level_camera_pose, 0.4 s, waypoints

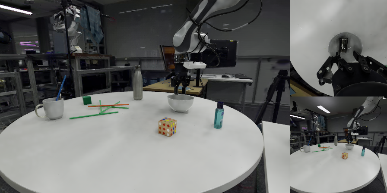R 200 178 866, -1 100 -1, -84 -1 -55, 57. Camera 285, 0 23 97, 100 0 0
R550545467499600499416499445057

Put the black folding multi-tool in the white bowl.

R551530466500600500416500445057
